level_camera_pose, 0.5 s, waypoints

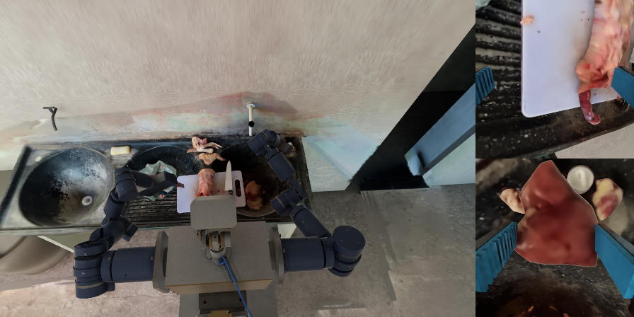R 233 1185 828, 32 86 40, 79 0 -61, 56. L -300 1138 547, 41 88 22, 87 -45 18, 92. Camera 1234, 0 85 53, 100 0 0
R558796457532586540579500439056 L425785387541588522587455518092

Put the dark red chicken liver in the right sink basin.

R547802429527584547596478484055
